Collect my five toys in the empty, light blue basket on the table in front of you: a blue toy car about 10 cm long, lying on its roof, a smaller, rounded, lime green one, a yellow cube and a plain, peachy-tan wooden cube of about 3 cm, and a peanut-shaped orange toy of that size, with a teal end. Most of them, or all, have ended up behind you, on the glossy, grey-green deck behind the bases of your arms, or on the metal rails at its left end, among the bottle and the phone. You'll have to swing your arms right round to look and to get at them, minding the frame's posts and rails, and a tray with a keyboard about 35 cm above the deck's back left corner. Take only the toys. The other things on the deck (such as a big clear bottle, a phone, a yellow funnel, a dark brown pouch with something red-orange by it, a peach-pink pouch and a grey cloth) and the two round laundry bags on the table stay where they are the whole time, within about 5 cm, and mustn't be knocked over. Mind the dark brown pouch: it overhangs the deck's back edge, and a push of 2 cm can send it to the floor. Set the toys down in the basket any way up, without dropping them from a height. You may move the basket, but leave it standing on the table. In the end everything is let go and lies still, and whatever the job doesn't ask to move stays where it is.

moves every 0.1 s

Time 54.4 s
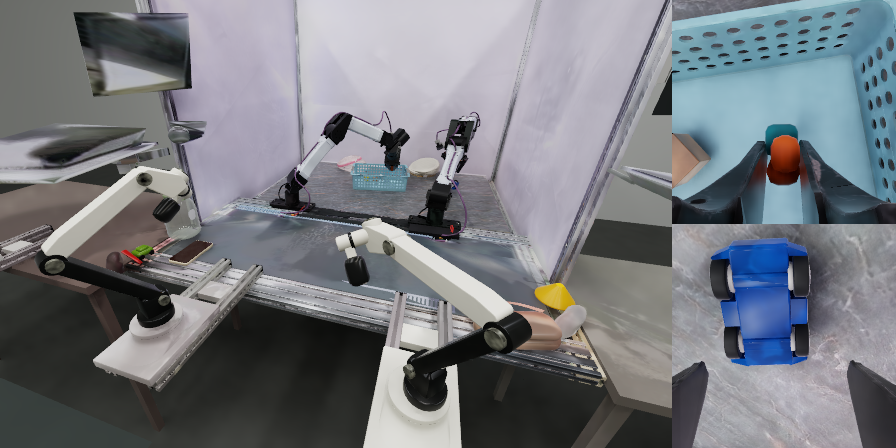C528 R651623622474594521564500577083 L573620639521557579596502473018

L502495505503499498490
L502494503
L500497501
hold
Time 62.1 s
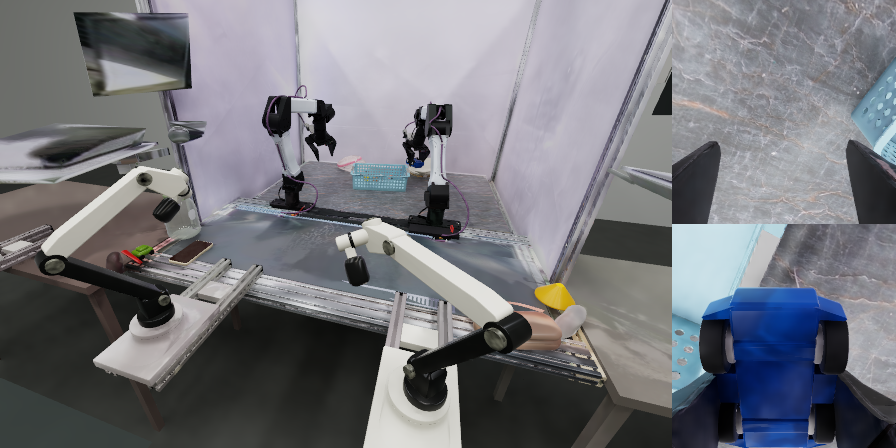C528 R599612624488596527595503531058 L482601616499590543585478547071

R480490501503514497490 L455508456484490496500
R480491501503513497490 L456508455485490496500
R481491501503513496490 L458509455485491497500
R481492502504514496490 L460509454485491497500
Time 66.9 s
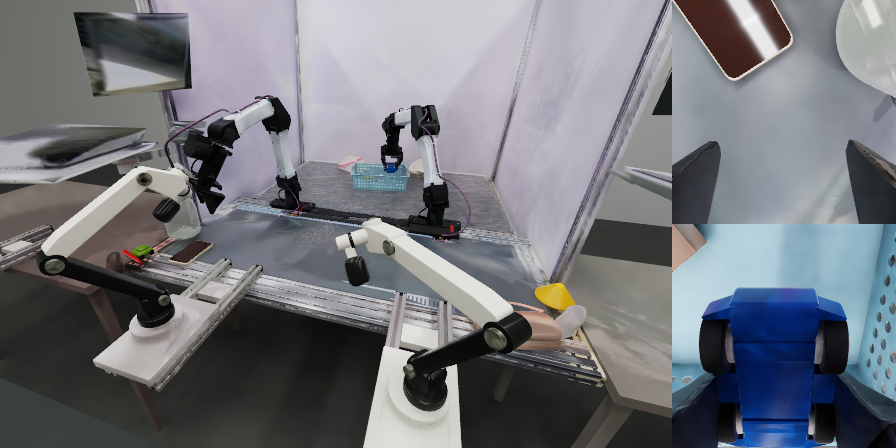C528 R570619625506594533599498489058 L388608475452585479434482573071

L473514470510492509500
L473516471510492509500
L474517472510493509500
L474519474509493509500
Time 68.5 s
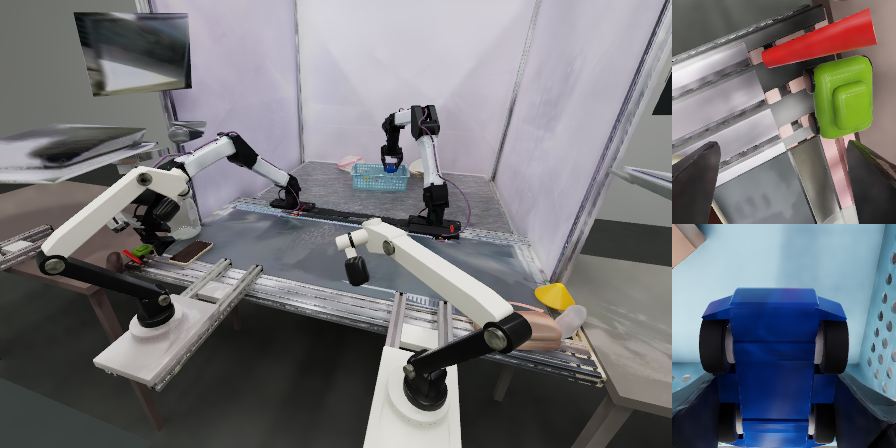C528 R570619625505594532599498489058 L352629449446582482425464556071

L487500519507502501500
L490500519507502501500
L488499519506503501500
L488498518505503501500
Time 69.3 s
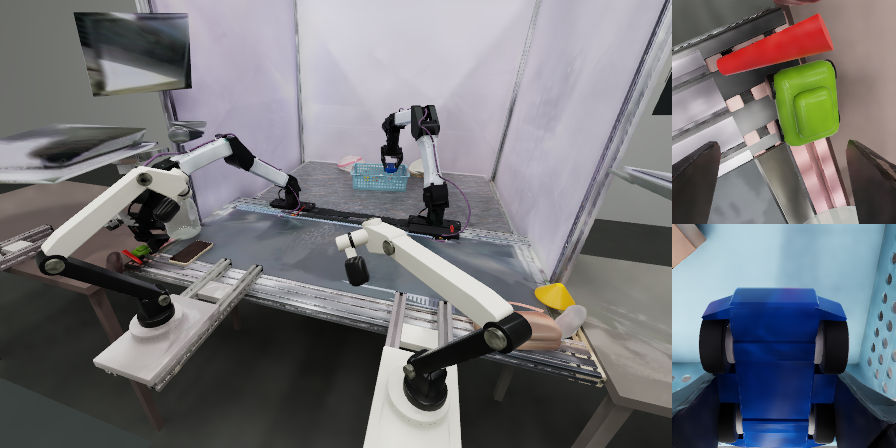C528 R570619625505594532599498489058 L347629451445582484427463557071

L492500516506502501500
L495500516506502501500
L497501515506502501500
L497501514506502501500
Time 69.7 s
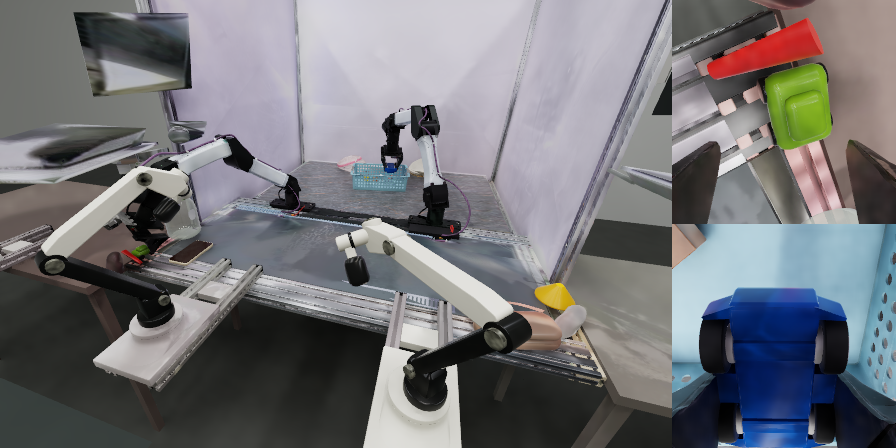C528 R570619625505594532599498489058 L346629452445582484427462557071

L497501514506502501500
L497501514506502501500
L497500513505502501500
L497500511504502501500
L498500508503501501500
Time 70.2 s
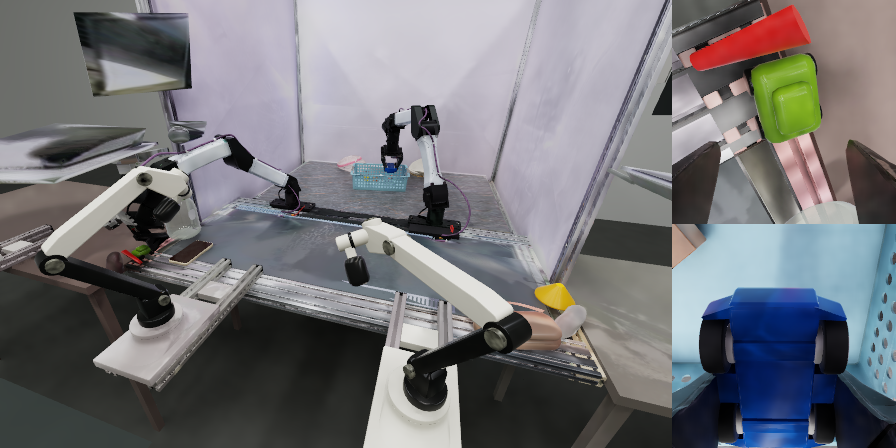C528 R570619625505594532599498489058 L345629455445582488428460556071

L500500504
L502501502
L503501500
L503501500
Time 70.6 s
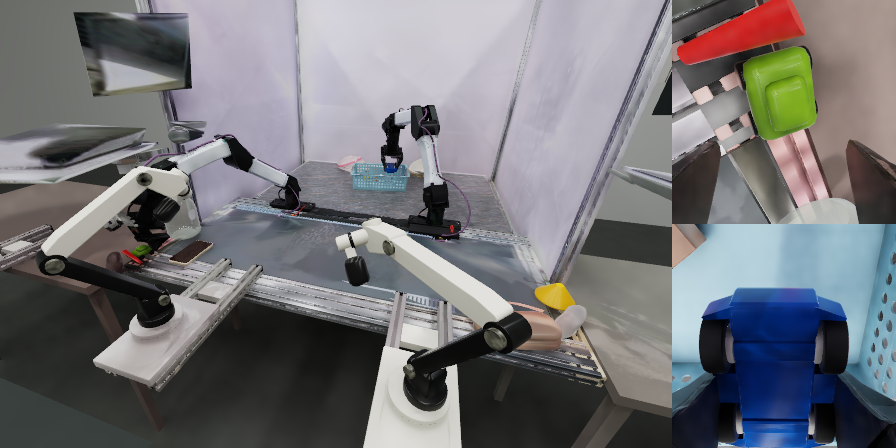C528 R570619625505594532599498489058 L345630456445583490428458556071

L501497498
L500495498
L499495497
L499495497
L499495498
L499495498
L499495498
L499495498
L499495498
L499495498
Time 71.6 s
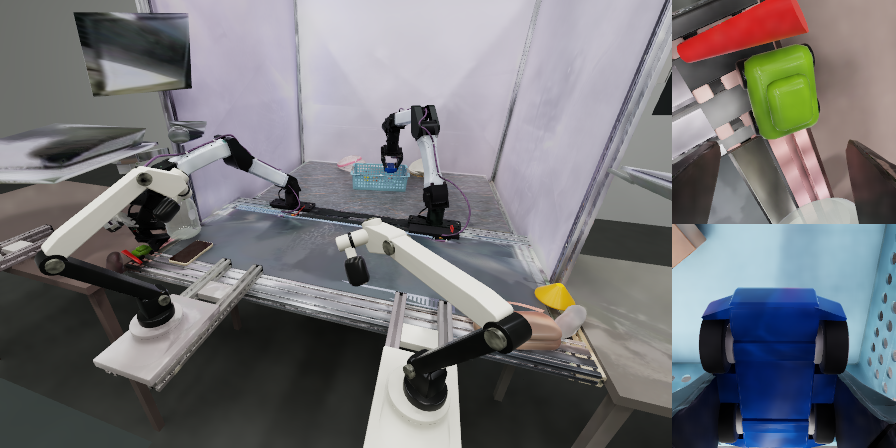C528 R570619625505594532599498489058 L345630456445583490428458556071

L499495498
L500495498
L500496499
L500497499
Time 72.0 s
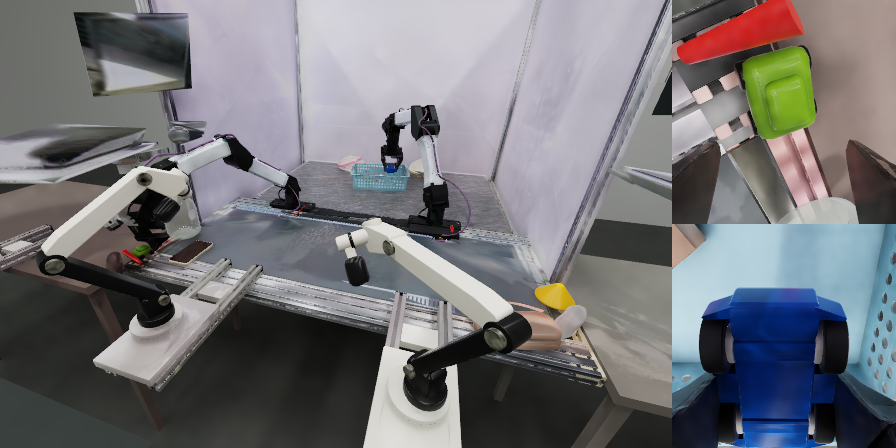C528 R570619625505594532599498489058 L345629456444582490428458556071

hold
hold
L501502500
L501502500
R500503501 L496505499497499497500
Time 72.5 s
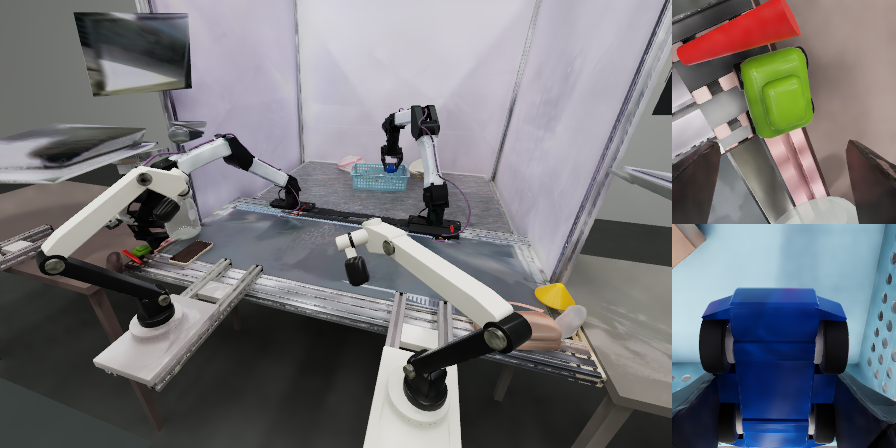C528 R570619625505594532599498489058 L345629456444582489428459556071

R500506502 L492508498494498494500
R499508505502500500490 L488511497490498492500
R498509510504500501490 L484513497488498491500
R498517512505500501490 L485516495488498491500
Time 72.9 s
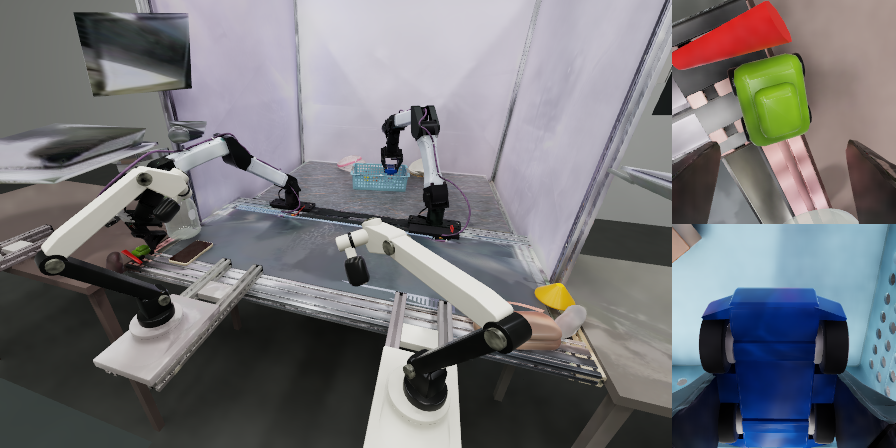C528 R570621624506595532599498489058 L342629457450584482426468559071

R499523513505500501490 L488520492488497490500
R499529511503500501490 L494523489490496491500
R500528510 L498527490493497492500
R500526510 L501528491496497493500
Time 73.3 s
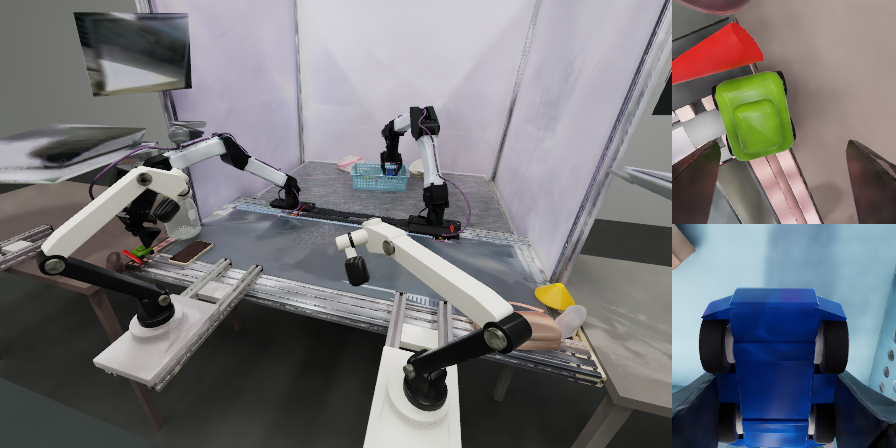C528 R570628625505594533599499489058 L338629457454585473424478561071

R501522509 L501527493498498494500
R501521508 L501527495500499494500
R500520508500500500490 L501526496501499495500
R500522506 L501523496501500496500
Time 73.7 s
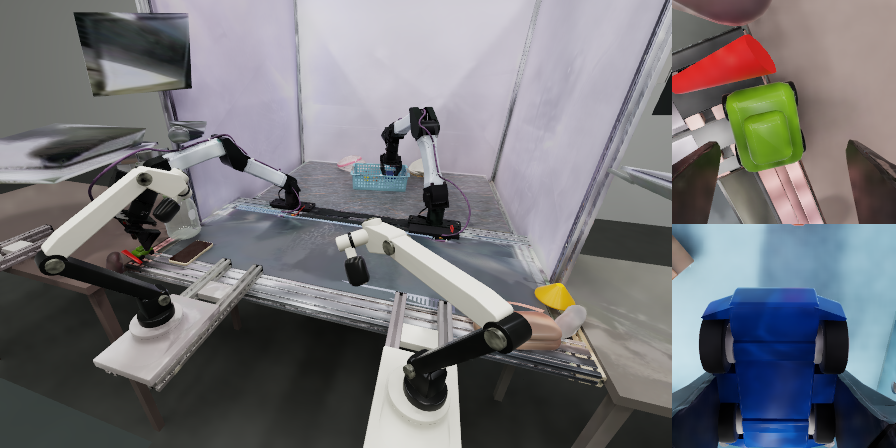C528 R569630626505594535599499489058 L339630455456585471422480560071

R501524504 L503521498501500496500
R502524503 L502520499501500496500
R502524502 L502519499501500497500
R502523502498500499490 L502514499
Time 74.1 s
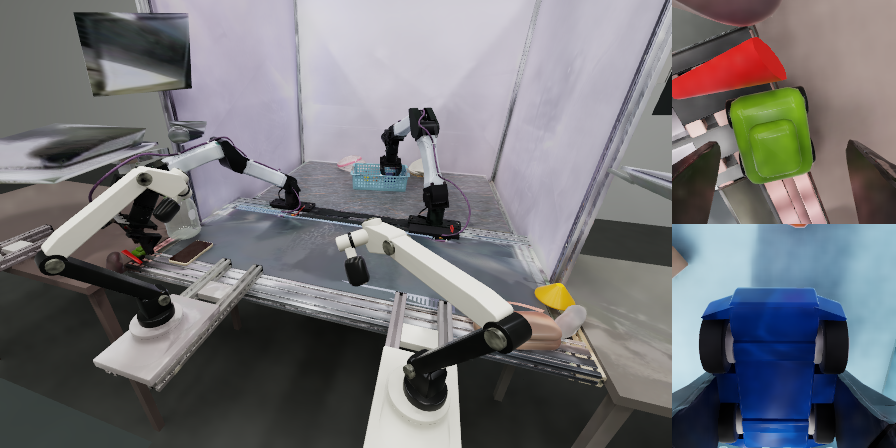C528 R569633625505594535599499489058 L339635455458586472422482559071

R502522503 L501506499
R502520503
R502518503 L499497500
R502516502 L499497500
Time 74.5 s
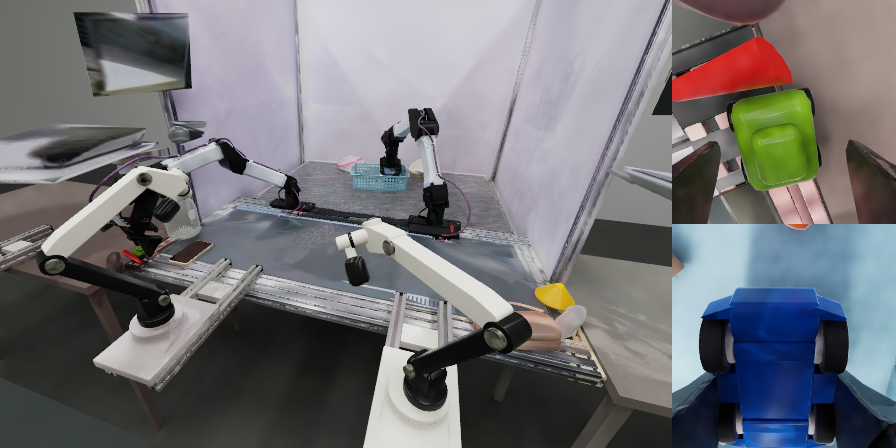C528 R569634625505594534599499489058 L339636455459587472422482559071

R502515503 L499497500
R502515502 L499497500
R502514502 L500497499
R502509501 L500498499
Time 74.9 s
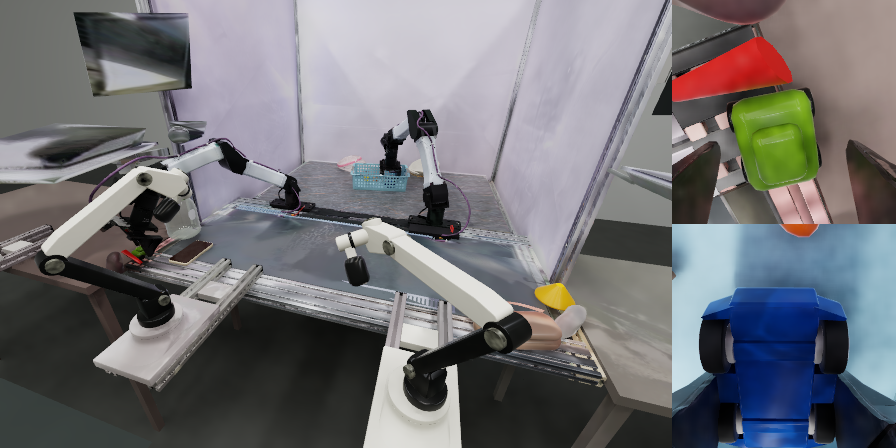C528 R569638625505594533599498489058 L339636455459587472422482560071

R501502502 L500498500
L499498500
R500498501 L499498500
R500498501
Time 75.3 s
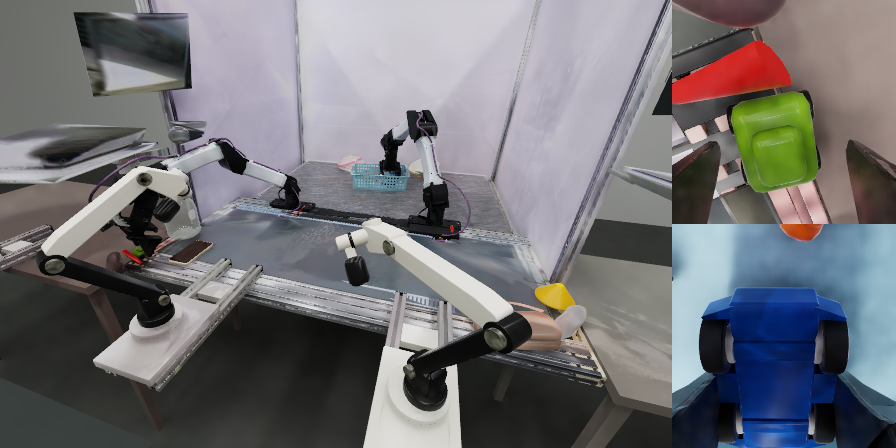C528 R569639626505594533599498489058 L339636455459586472422482560071

R500498501
R500498501
R500498501
R500498501
R500498501
R500498501
R500498501
hold
R501498501
R501498501
R500498501
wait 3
L501500501500500500488
L502502501500500500488
R500499499499500500517 L502502501500500500460
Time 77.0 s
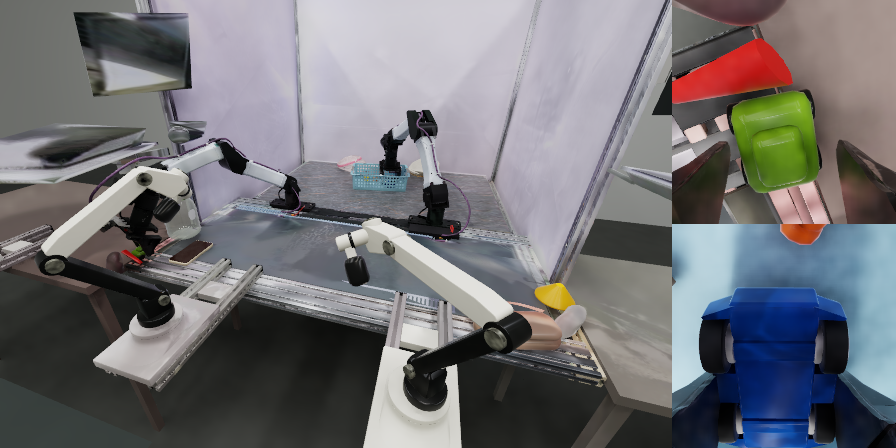C528 R569638626505594533599498489058 L340637455459587472422482560056

R500500499499500500517 L501500500500500500460
R500500499499500500516 L498495499499500501460
R500502498 L498494498499500501460
R501503497 L498494498499500501460
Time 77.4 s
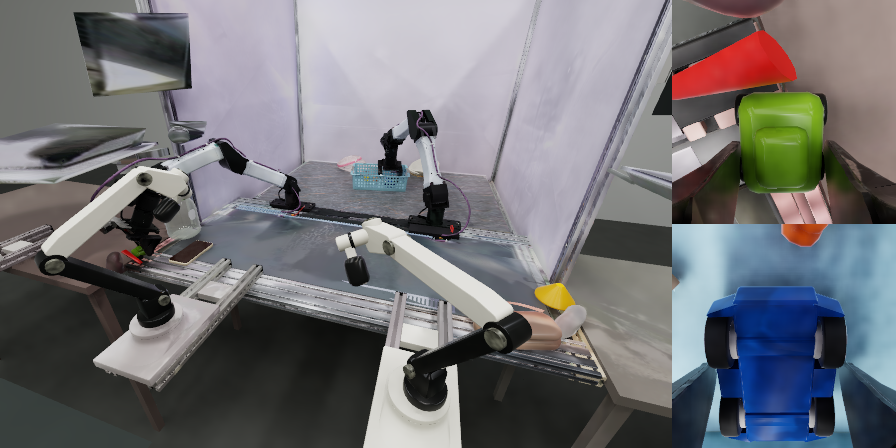C528 R569638626505594533599498489074 L340638455460587473422482559046

R501503497 L498495498499500501460
R501503498 L498495498
R500503498 L498495499
R500503498 L499495498
R500502498 L499496499
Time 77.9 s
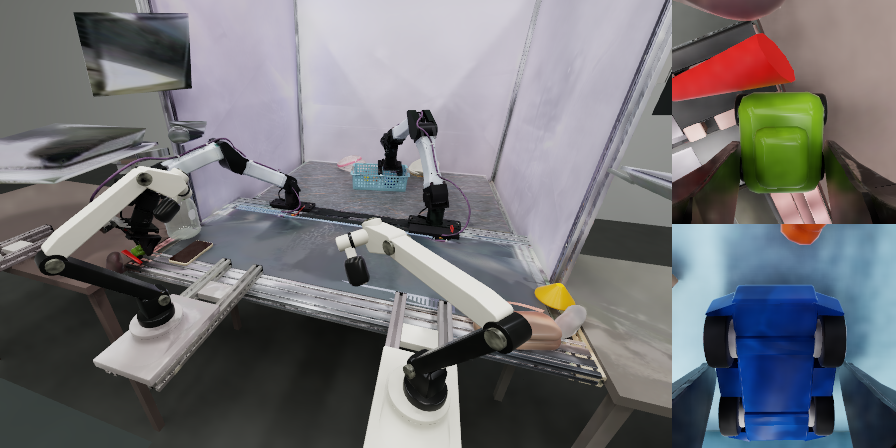C528 R569638626505594533599498489074 L340637455459587472422482559046

R500503498 L499497499
R500503498 L499497500
R500502498 L500498500
R500502498
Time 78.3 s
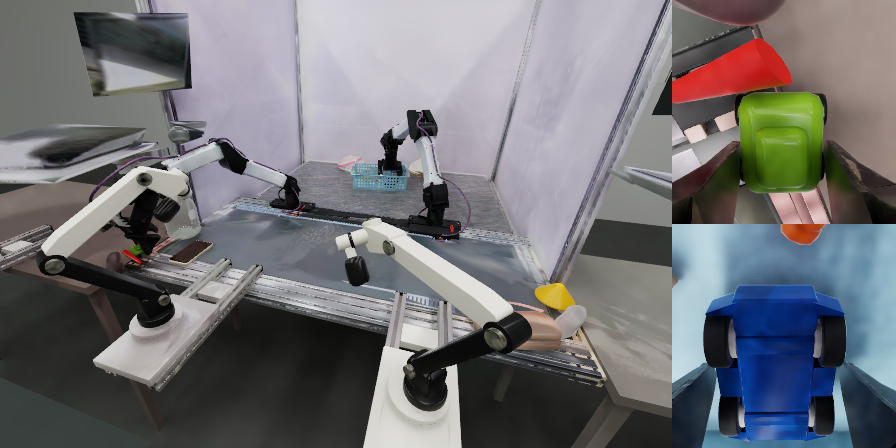C528 R569638626505594533599498489074 L339636455459587472422482560046

R500502498
R500502498
R500502499
R500502499
R500502499
R500502499
R500502499
L501502501
L501503501
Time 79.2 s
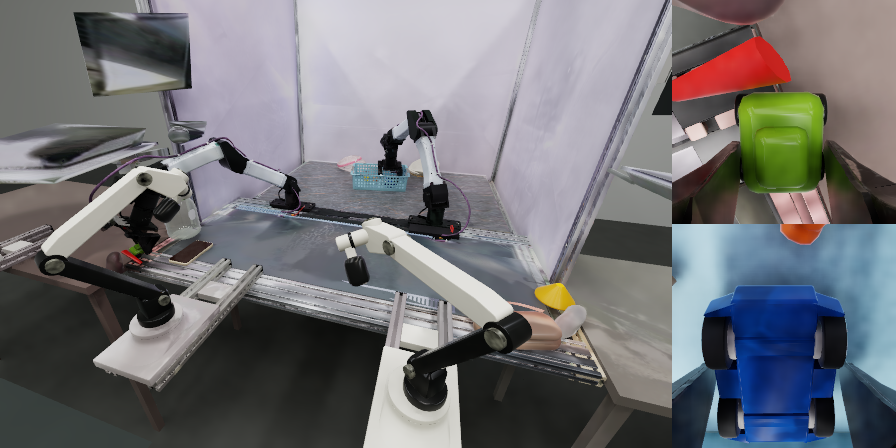C528 R569638626505594533599498489074 L339636455459587472422482560046

L500503501
L500503501
L500502500
L501502500
L501502500
L500502500
L500502500
L500502500
L500502500
R500496498 L503498502503500501490
R500491496499500500500 L507494504506501502490
R501479493 L515485505512502505490
R501467492 L523476504517503509490
R500455493503501501500 L531469491514502513490
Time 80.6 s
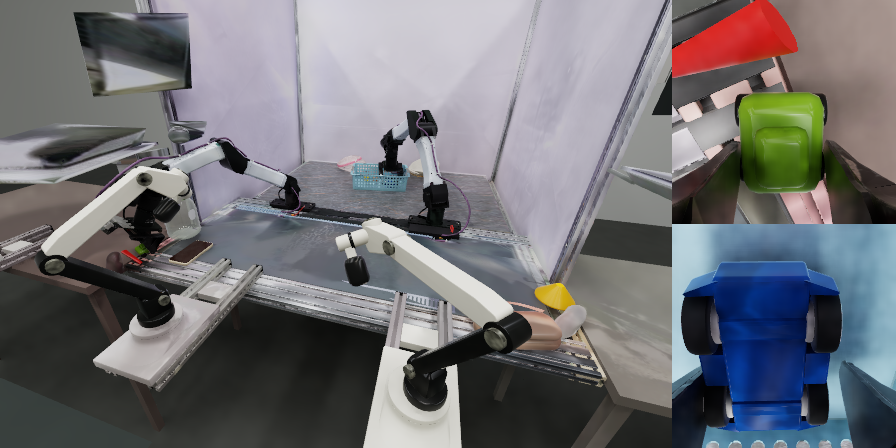C528 R571639622507596527599496490074 L343636457457589482423474559046

R498443496508501502500 L534462478508500515490
R497440501511501503500 L526463478503500514490
R498441500512502503500 L527471485500501511490
R499448494511502503500 L528482492499502508490
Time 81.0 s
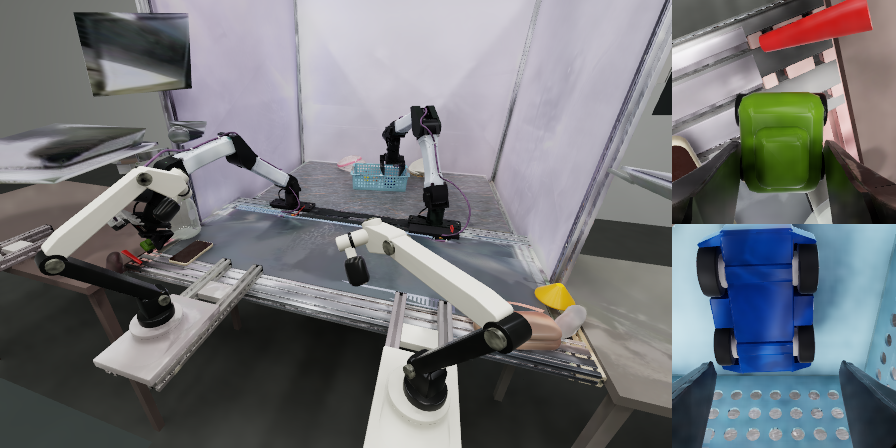C528 R571627621506595532599497489074 L355628450450585484424465555046

R500456489509502502500 L533490495499501506490
R501460483508502502500 L534488502497503504490
R502461481508503502500 L534485507496504502490
R502463480508503503500 L531483516495507501490
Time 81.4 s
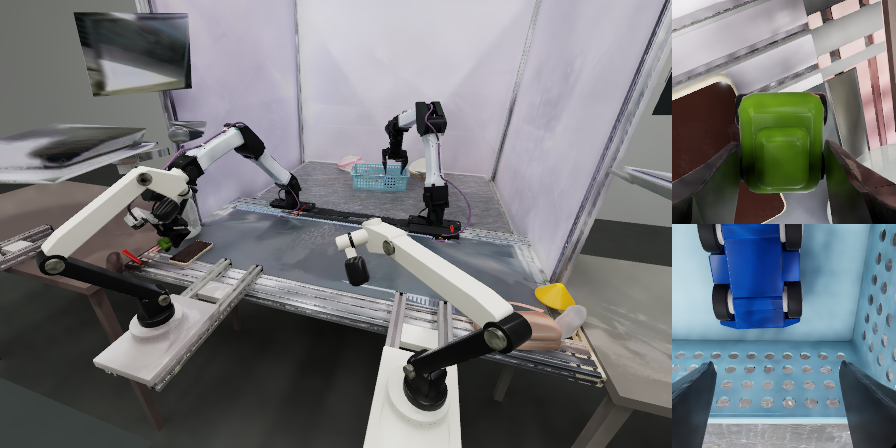C528 R572620615505594535599499488074 L367627454451586486424466555046

R504467479507503502500 L525483525495510500490
R506470478506503502500 L523486530495511499490
R508474478505503502500 L522490532496511498490
R511479477504503503500 L521492533495512497490
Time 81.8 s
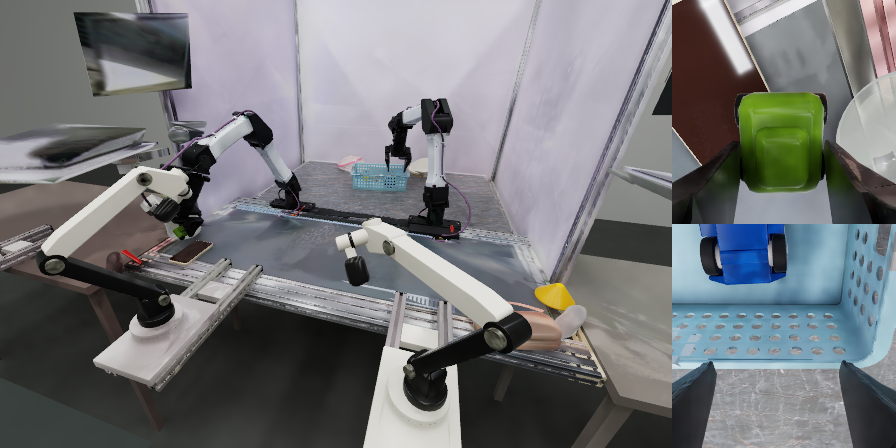C528 R574615608505593537599500487074 L375623464453587488428470563046

R515482477502503503500 L520494535495512497490
R516485477501503503500 L520495536495513496490
R517486478501503503500 L521495536494513496490
R517489477500502503500 L520496537494513495490
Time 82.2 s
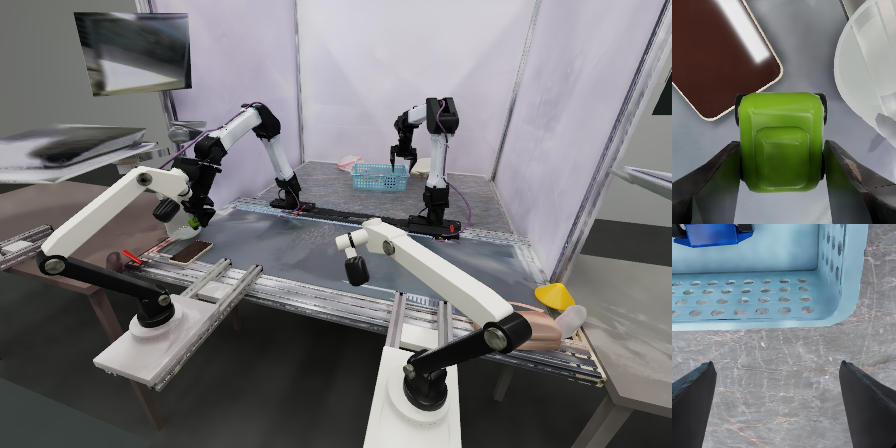C528 R579614601504594534599501484074 L383620476455589490435475572046

R516489477500501503500 L521498538495512495490
R517488476501501503500 L521499538495512494490
R517486474502501503500 L521499539495512494490
R514486476503501503500 L520501536496511494490
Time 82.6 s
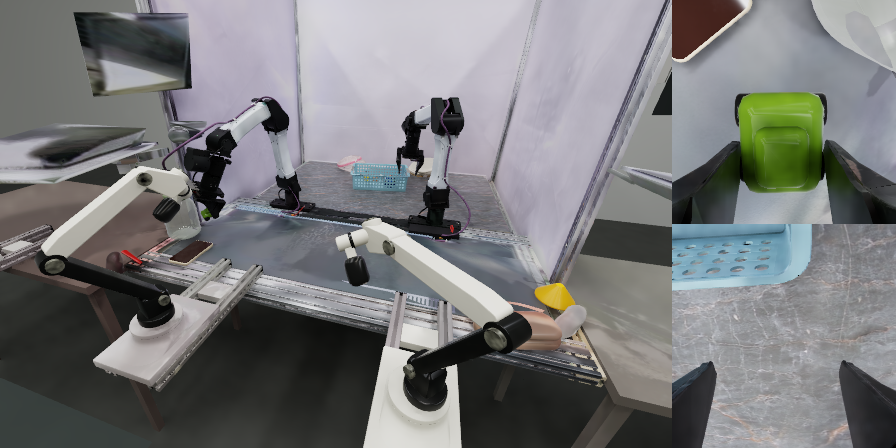C528 R585614593503595531598503480074 L388617488457590490443482580046

R515484473504501502500 L520501537497511494490
R516484470504501502500 L521502539497511493490
R519486464503502501500 L523504542498511492490
R521486462503502501500 L524503545498512491490
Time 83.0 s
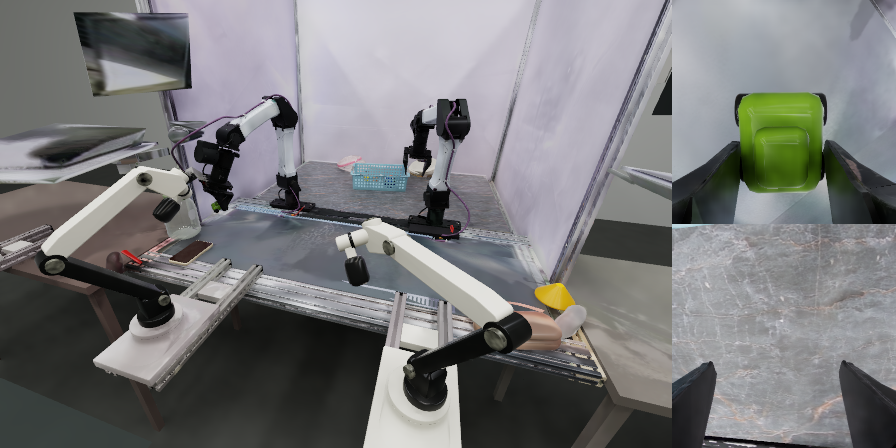C528 R591611583503595532597504477074 L393615499460591489452489587046

R520488465503502501500 L525502545498512491490
R519490467502502501500 L525502545499511491490
R516492473502502501500 L526503545499511490490
R513493477 L526503545500511489490
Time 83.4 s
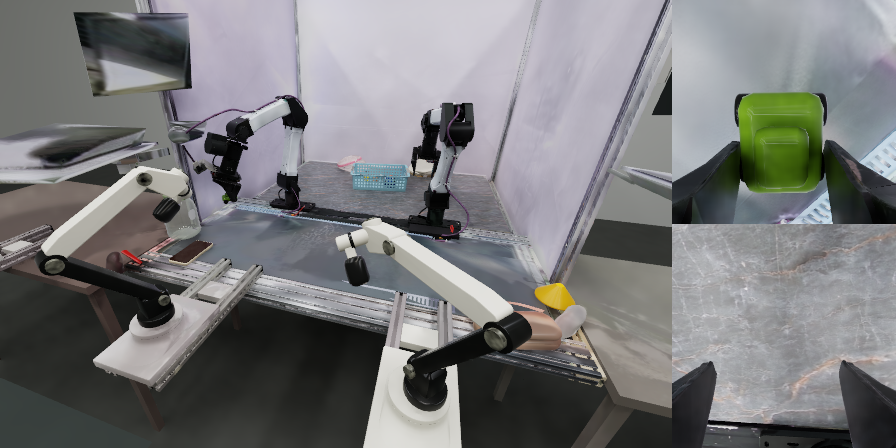C528 R598609573505594533596505472074 L399613513462592489463496593046

R509494483503500500500 L527502544500512489490
R506494488504499500500 L528501544500512488490
R502494493503499500500 L529500544500512488490
R500494497503499500500 L530499544500512488490
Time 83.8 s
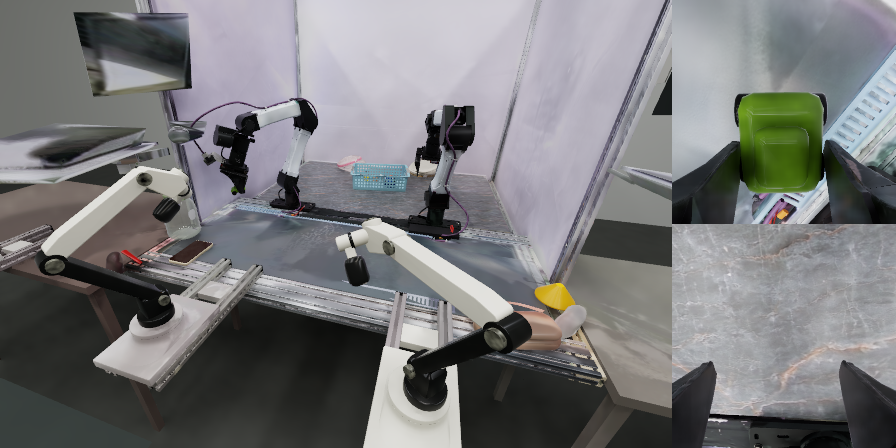C528 R600609569505594534596505472074 L404609526465593490477502597046

R499495500 L531499543500512488490
R499495501 L532499542500511487490
R499495501503499500500 L532498542500511487490
R500495501503499500500 L532497542501510487490
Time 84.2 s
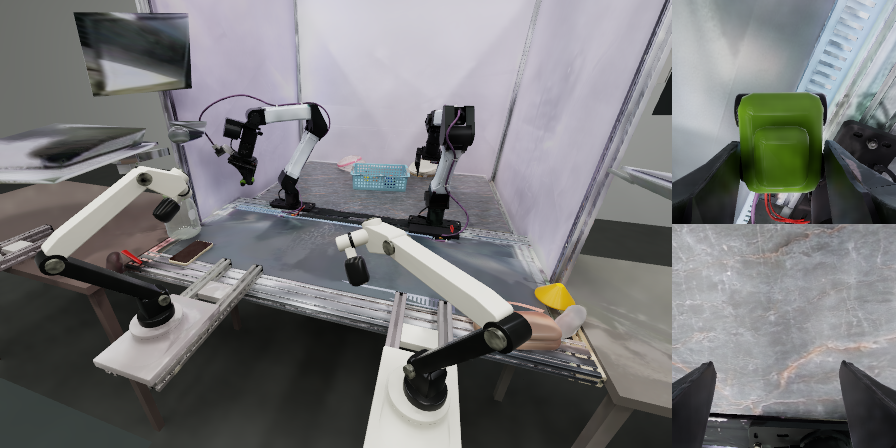C528 R600609569505594534596505472074 L409606539468594493496505600046

R499495501 L532496540501510487490
R500496501 L531493539500510488490
R499498501 L529490537500511488490
L527487537500511490490
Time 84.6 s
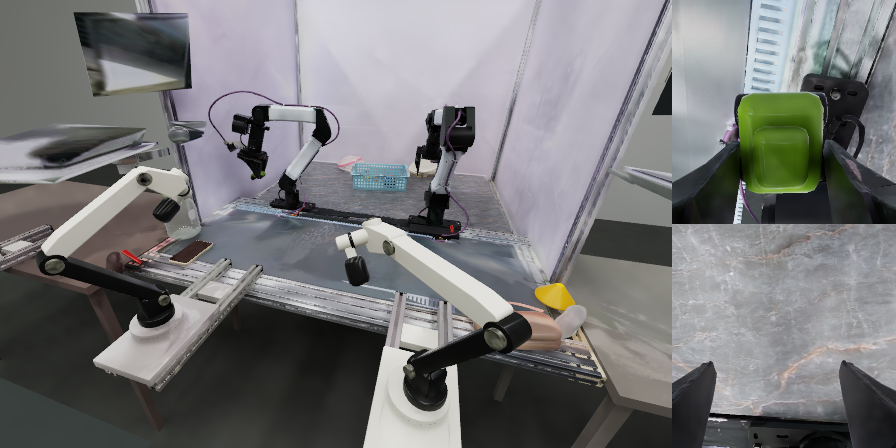C528 R600608569505593536596505473074 L417603553474597499516505599046

L526485536500510491490
L526487535500510491490
L527488535500510490490
L527489534499510490490
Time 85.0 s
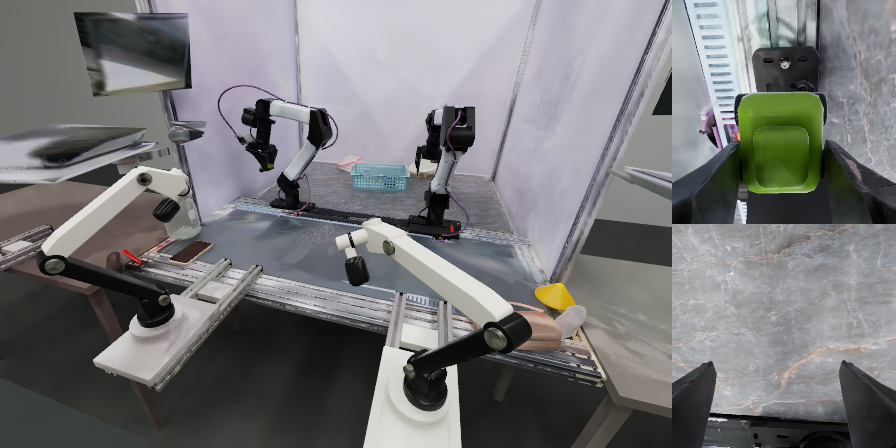C528 R600608569505593536596506473074 L424599566479598506537502593046

L528491533499509491490
L529493533498509491490
L530496531498508491490
L531496531497508492490
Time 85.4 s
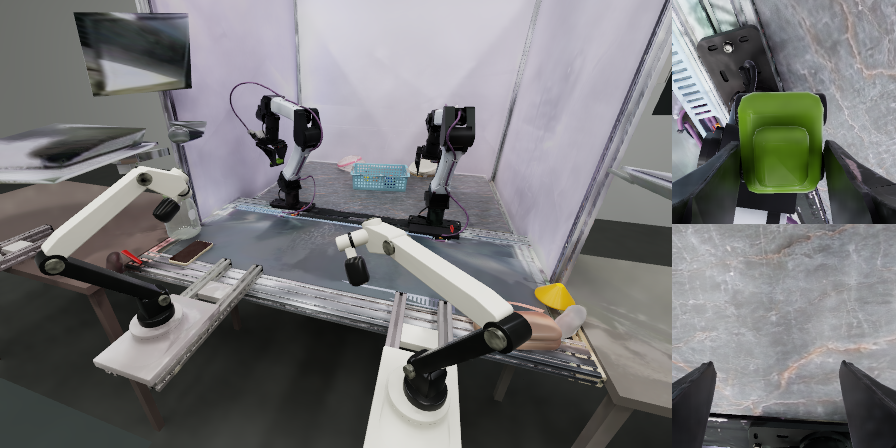C528 R600608569505593536596506473074 L433598577487599511556498583046

L533497530497507493490
L535497529498508493490
L536498527498507494490
L537499527498507494490
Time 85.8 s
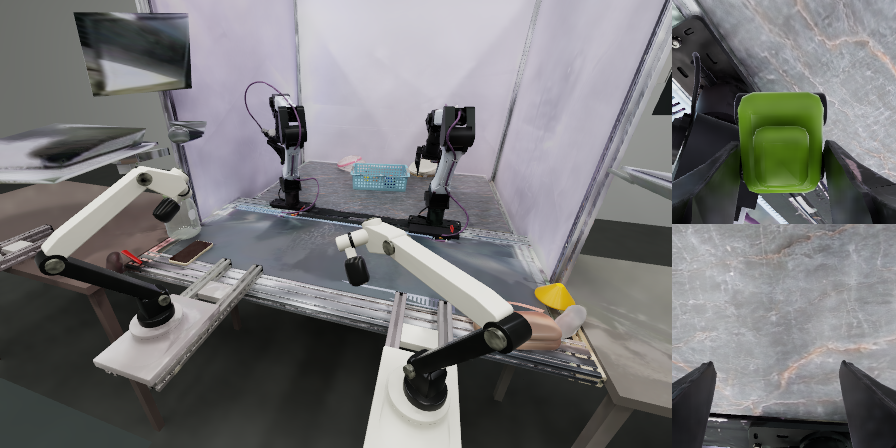C528 R600608569505593536596506473074 L444597585494599512569496572046

L539499528498507495490
L540500530498508496490
L541500530499508496490
L542500530500508497490
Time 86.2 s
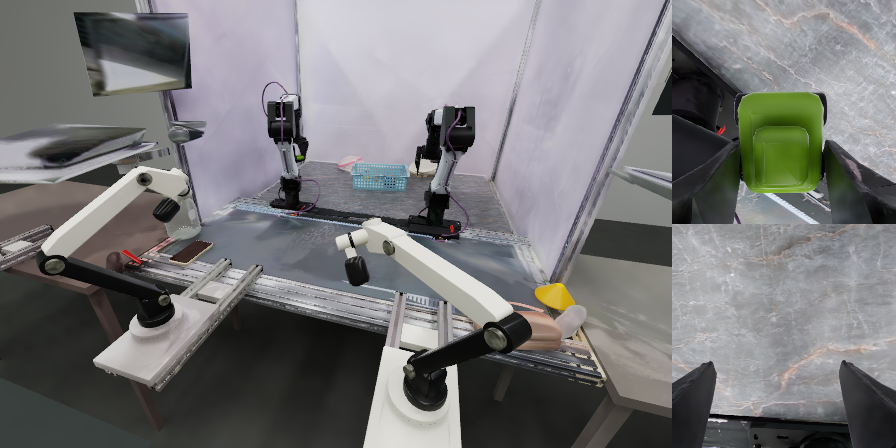C528 R600608569505593536596506473074 L456598592498600510580496560046

L543500529501507497490
L544500528501508498490
L544501527500508499490
L545502526500508500490
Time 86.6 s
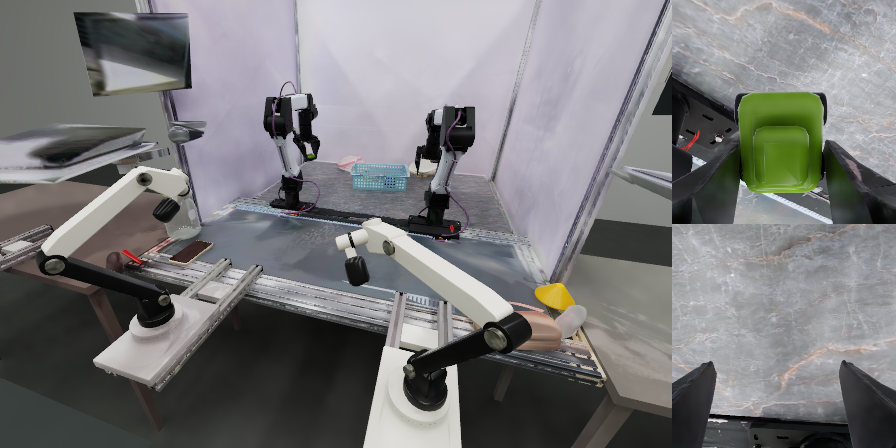C528 R600608570505593536596506473074 L469598599501599511588494547046

L546503525501508500490
L546504525501509501490
L545504525502509502490
L544505525503509503490
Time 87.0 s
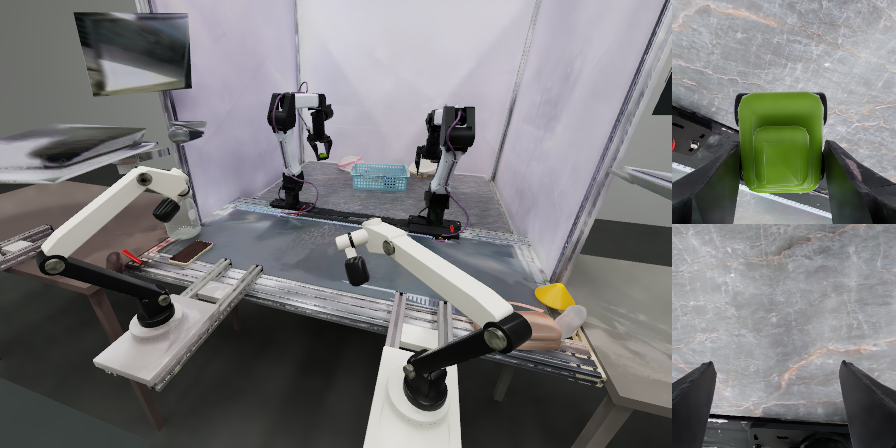C528 R600608570505593536596506473074 L484598604503599511594493533046

L544506524503509503490
L544507523504509504490
L544508524504509504490
L544509524504510504490
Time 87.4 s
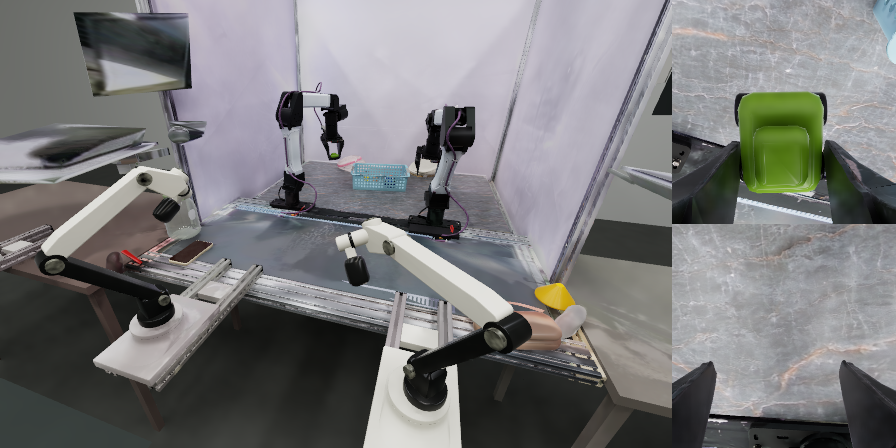C528 R600608570505593536596506473074 L497599609503599513598494520046

L544509523505510504490
L544510523505510505490
L544510522506511505490
L544511522506512505490
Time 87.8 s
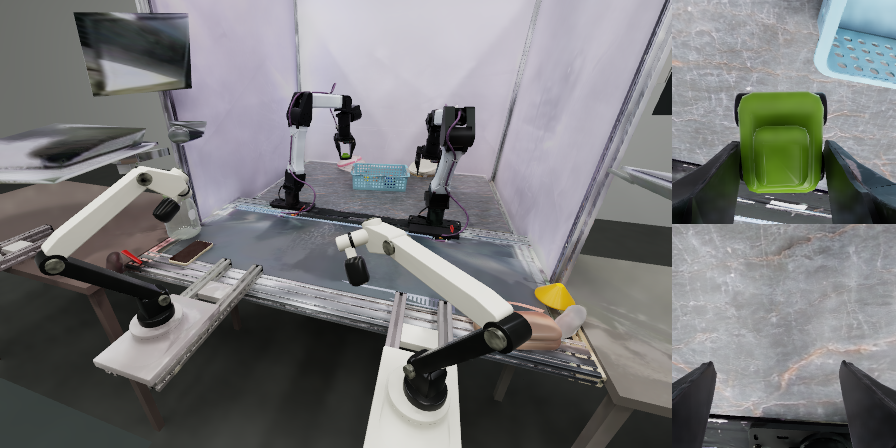C528 R600608570505593536596506473074 L511601614504598517600495508046

L543513522506512504490
L543513522507512504490
L544514521507512504490
L545514521508512503490
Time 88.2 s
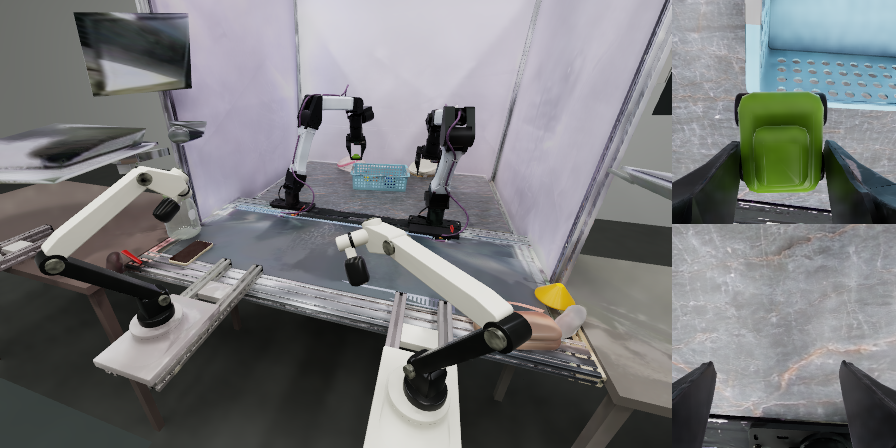C528 R600608570505593536596506473074 L525603618505597522600496495046

L545516521508512503490
L543517520509512502490
L530515517507508502490
L526516516507507501490
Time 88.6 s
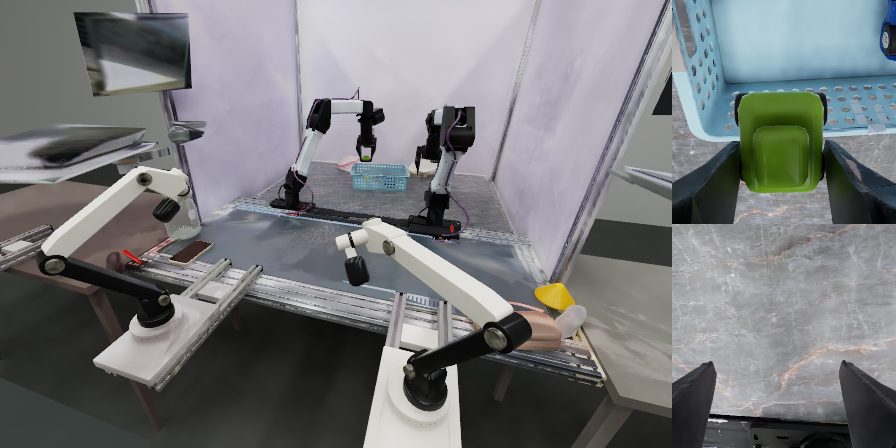C528 R600608570505593536596506473074 L537606622509596527598496483046

L524516516507505501490
L526516517507505500490
L524516516506504500490
L515519511504503501490
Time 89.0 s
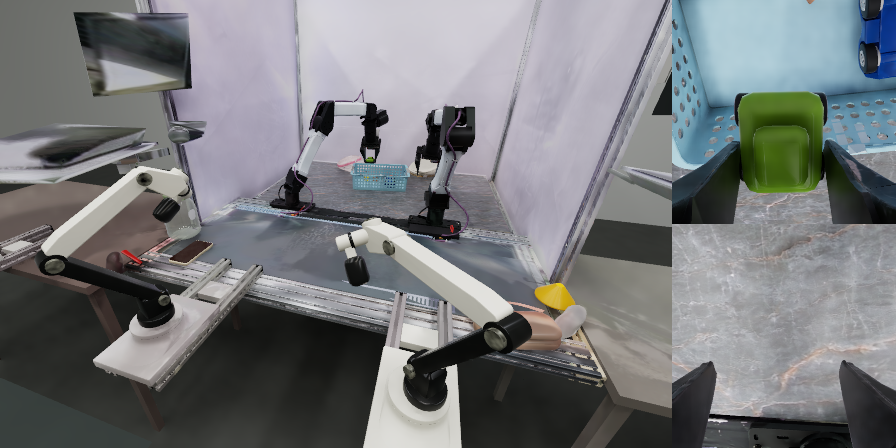C528 R600608570505593536596506473074 L542608624511595530597495477046

L508519509503501502490
L504520507502500503490
L500523505501500505490
L498526503500500506490
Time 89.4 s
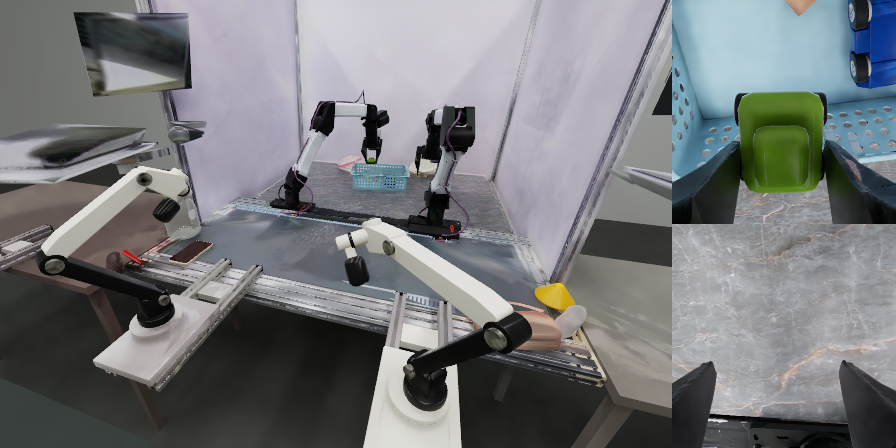C528 R600608570505593536596506473074 L544609625513594531597495476046

L497527502500500506490
L498528502499500506490
L498525502500500506490
L500520503500500505490
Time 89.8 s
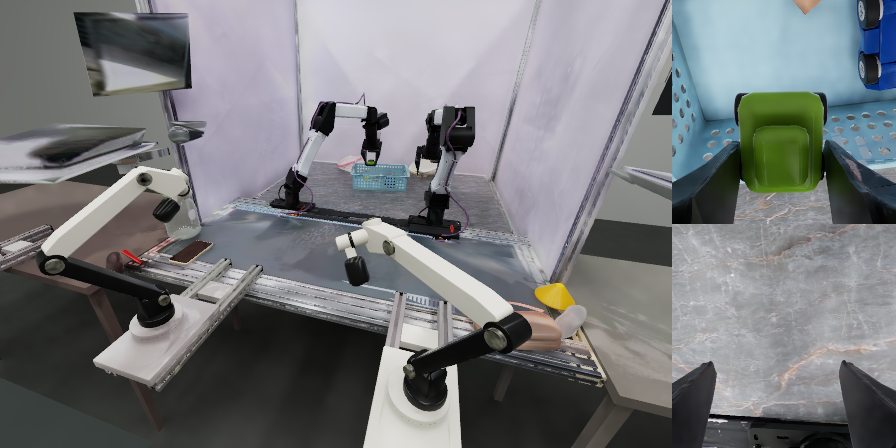C528 R600608570505593536596506473074 L543611625512594531597496476046

L499520502500500505490
L499520502500500505490
L499520502500499505490
L499519502500499505490
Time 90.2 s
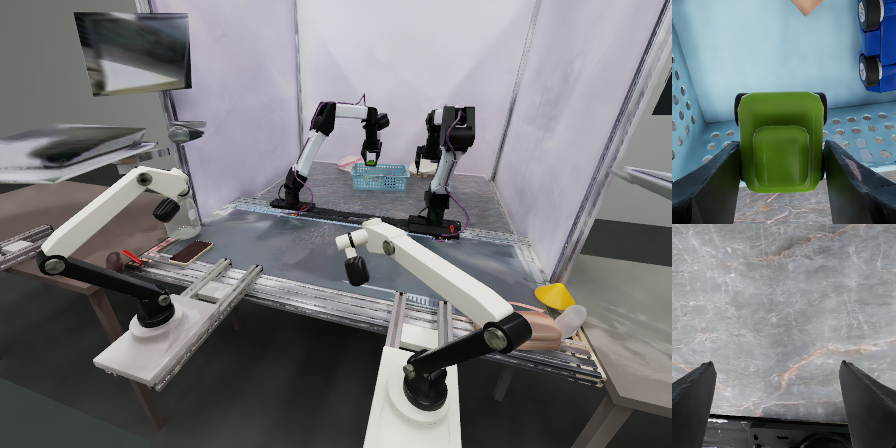C528 R600608570505593536596506473074 L543612625511594531597497476046

L499517502500499505490
L499512501500499503490
L499505501
hold
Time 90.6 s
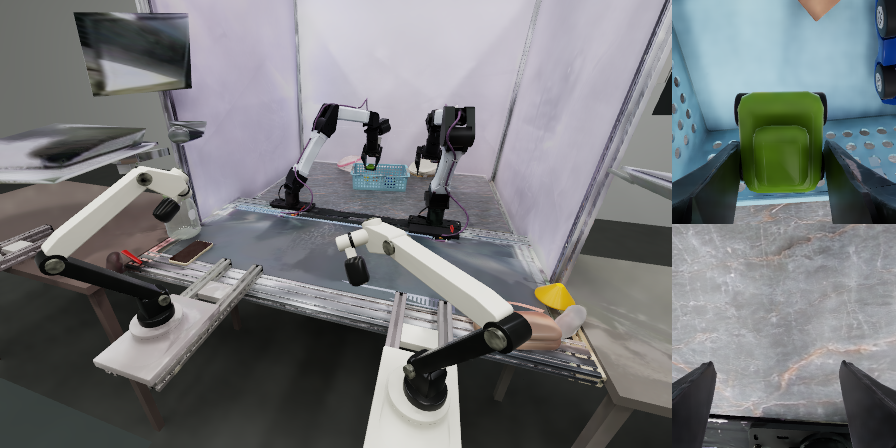C528 R600608570505593536596506473074 L543617625507595531597501476046

L500496501
L501496501
L500496500
L500496500
L500496500
L500496500
L500496500
L500496500
L500496500
L500496500
L500496500
L500497500
L500497500
L500496499
L500497499
